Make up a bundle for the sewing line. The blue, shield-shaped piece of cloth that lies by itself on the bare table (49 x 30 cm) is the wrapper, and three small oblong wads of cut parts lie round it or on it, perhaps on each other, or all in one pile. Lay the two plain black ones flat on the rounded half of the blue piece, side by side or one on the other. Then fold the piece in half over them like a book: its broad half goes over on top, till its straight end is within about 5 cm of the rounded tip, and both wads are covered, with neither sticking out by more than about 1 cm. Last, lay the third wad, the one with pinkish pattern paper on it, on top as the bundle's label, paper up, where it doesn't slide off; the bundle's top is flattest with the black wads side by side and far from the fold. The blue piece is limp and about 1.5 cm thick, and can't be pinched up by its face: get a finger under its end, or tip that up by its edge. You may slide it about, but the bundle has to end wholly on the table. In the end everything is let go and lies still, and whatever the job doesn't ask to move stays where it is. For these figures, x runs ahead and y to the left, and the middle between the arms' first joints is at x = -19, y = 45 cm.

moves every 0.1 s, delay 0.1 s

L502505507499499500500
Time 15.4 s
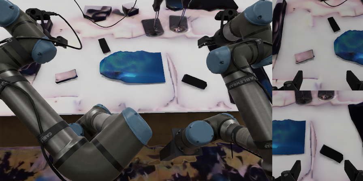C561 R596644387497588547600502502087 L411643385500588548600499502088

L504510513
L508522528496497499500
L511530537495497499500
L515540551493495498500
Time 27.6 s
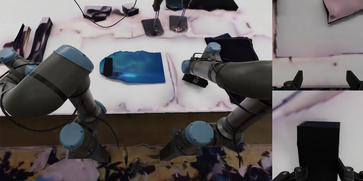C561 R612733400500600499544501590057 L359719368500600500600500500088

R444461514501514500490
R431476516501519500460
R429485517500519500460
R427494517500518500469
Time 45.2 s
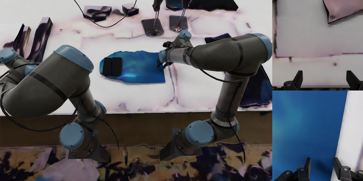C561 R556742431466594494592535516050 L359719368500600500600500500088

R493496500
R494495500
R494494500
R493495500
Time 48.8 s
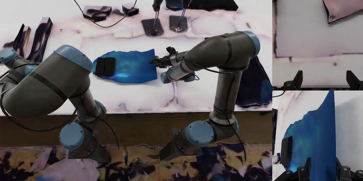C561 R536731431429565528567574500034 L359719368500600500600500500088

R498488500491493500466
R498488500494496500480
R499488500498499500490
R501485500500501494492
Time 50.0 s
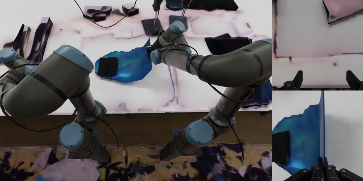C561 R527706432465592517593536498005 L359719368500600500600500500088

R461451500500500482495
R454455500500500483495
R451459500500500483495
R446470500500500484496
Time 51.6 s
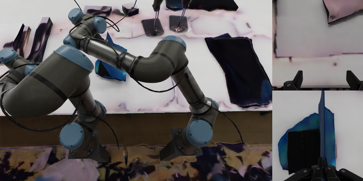C561 R456702433538591517593462498004 L359719368500600500600500500088

R476532500500500493540
R477528500500500496540
R476526500500500498540
R481527500500500500540
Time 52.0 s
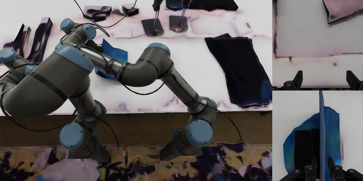C561 R447713433543589517590457498038 L359719368500600500600500500088

R485531500499500501529
R489534500499500501518
R491535499499500500506
R493535499
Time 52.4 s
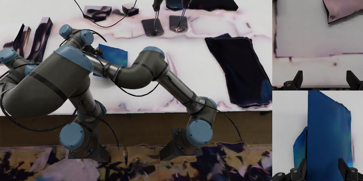C561 R442724433542589516590457499068 L359719368500600500600500500088

R495535499
R490524500500500503500
R485512500500500505500
R488502499500500504500
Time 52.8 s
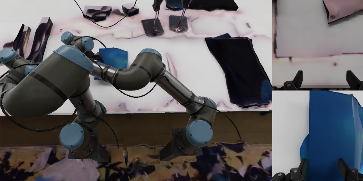C561 R438733433540590516592460499068 L359719368500600500600500500088

R495500499
hold
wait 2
R504488500
R508476500
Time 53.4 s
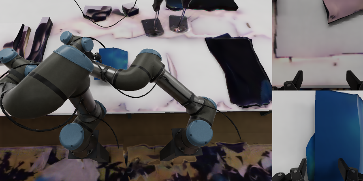C561 R437733433539591516592461499068 L359719368500600500600500500088

R528465501499500502520 L503501507500505499500
R546464502498500504520 L506502513500510500500
R565473502496500509519 L511504526500520500500
R570481503495499512507 L514506532500526500500
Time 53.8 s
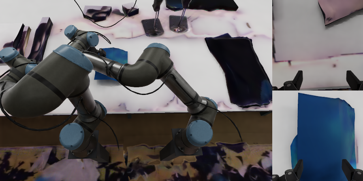C561 R451721433535593514594465500088 L360719372500600500599500489088

R576492503494499513500 L518507541499533500500
R576495503495499512500 L519508545500535500500
R576498502495499511500 L520508548500537500500
R577498502495499511500 L520508547500537500500
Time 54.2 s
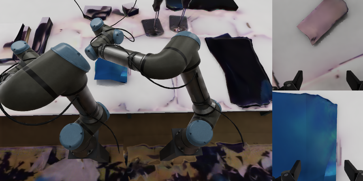C561 R478719433520598508598480503087 L367722388500600500586500449088

R576499502495499511500 L521508546500537500500
R576499502495500511500 L520508546500537500500
R568498502496500510500 L518507542500533500500
R560498502496500509500 L516506537500529500500
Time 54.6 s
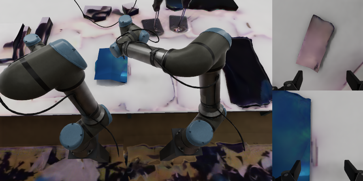C561 R505719434506600502600494504087 L374725404500600500554500416088

R542499501498499506500 L512504526500520500500
R530499501498499504500 L508504519500514500500
R513499500 L504502509500506500500
R506499500 L502501504
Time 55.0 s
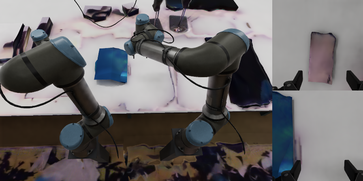C561 R517719434500600499600500505087 L378726411500600500536500407088

hold
hold
L501509501
L502519501500501500500
L503534501500502500500
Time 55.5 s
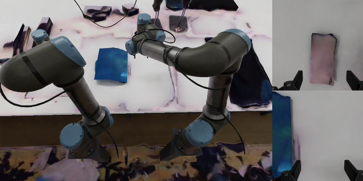C561 R517719434500600499600500505087 L378729412500600500536500407088

L503541501
L502539500
L501532500
L501522499
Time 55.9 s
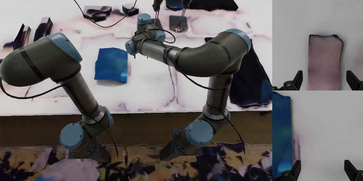C561 R517719434500600499600500505087 L378742412500600500534500406088

L501517499
L501508499500500500460
L500503500500500500460
L500500500500500500460
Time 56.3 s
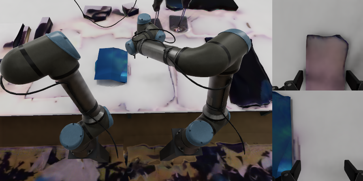C561 R517719434500600499600500505087 L379746412500600500534500406072

L501500499500500499460
L501500499500500499460
L501500499500500500460
L500500500500500500460
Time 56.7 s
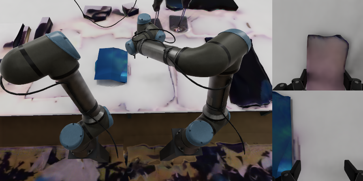C561 R517719434500600499600500505087 L379746412501600500534500406070

hold
hold
hold
hold
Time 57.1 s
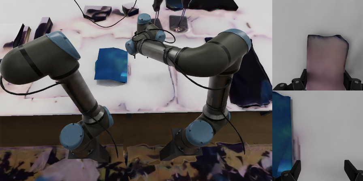C561 R517719434500600499600500505087 L379745412500600500534500406070

L500493500
L501486500
L509480503500496500490
L517479507499491499490
L534475512499483498490
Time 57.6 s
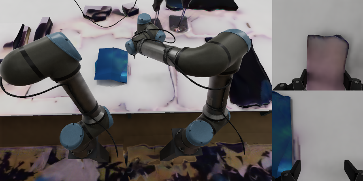C561 R517719434500600499600500505087 L382740413501600499539499408069

L544471516498478498490
L554469518498474498490
L554470519498473497490
L557475519498473497490
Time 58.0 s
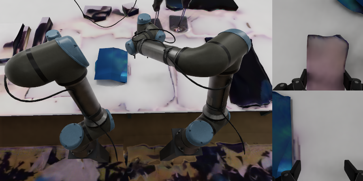C561 R517719434500600499600500505087 L399730418505600497564495424069

L559479520498472497490
L561487521498472497490
L562492521498471497490
L563498521498472497490
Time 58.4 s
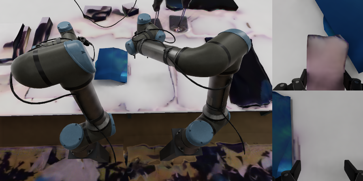C561 R517719434500600499600500505087 L421724425510600497587490451069

L563500521498472497490
L561502520498471496490
L560503520498470496490
L547511516498478497490
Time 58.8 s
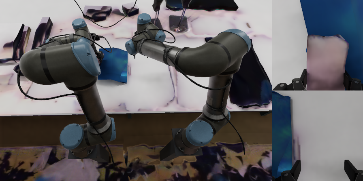C561 R517719434500600499600500505087 L443725432515599499598485486069

L534518512499487499490
L515520506500496500490
L507516503
L501510500500500500519
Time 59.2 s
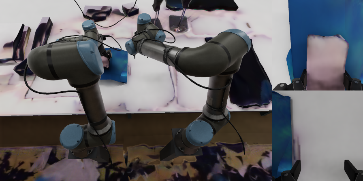C561 R517719434500600499600500505087 L451731435516599500599484497069

L501506500500500500519
L501502499500500500519
L501502499500500500512
hold
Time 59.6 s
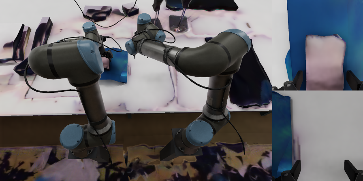C561 R517719434500600499600500505087 L451732435516599500599484497088

hold
hold
L498487500
L496474500
L481454501500500503500
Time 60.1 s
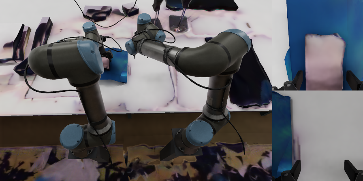C561 R517719434500600499600500505087 L451728435516599500599484497088

L467445500500500507500
L452446500500500510500
L447454499500500511500
L455468500500500509500
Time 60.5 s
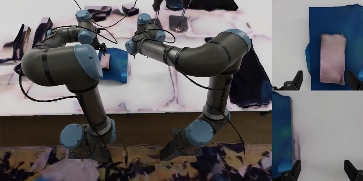C561 R517719434500600499600500505087 L437711435506600499600494497088

L466475500500500507500
L484488500
L492493500
hold
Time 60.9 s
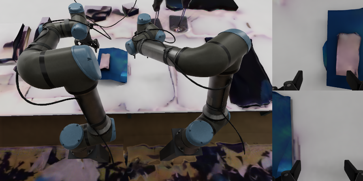C561 R517719434500600499600500505087 L429705435500600499600500497088

hold
hold
hold
hold
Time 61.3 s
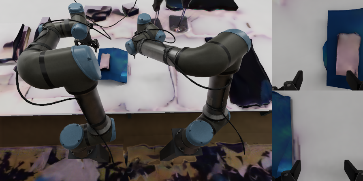C561 R517719434500600499600500505087 L429705435500600499600500497088

hold
hold
hold
hold
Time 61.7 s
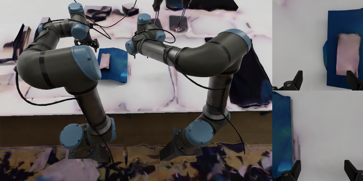C561 R517719434500600499600500505087 L429705435500600499600500497088

hold
hold
hold
hold
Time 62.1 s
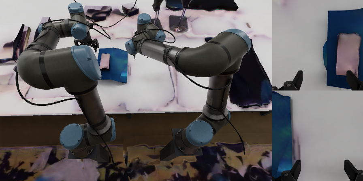C561 R517719434500600499600500505087 L429705435500600499600500497088

done
